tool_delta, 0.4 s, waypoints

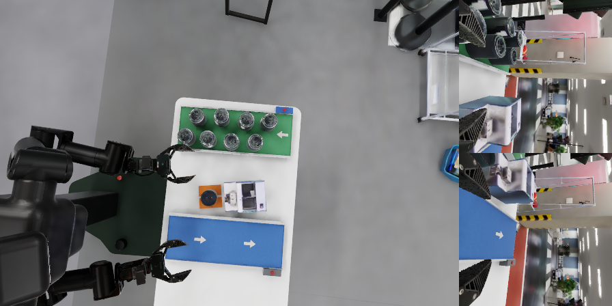R -146 1106 -321, 97 17 15, 16 0 -99, 94. L -127 1103 45, 99 12 6, 6 -5 -100, 94. Camera 1283, -1 100 8, 100 1 0

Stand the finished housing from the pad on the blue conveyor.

R502436513508479497500 L504468457501481502500
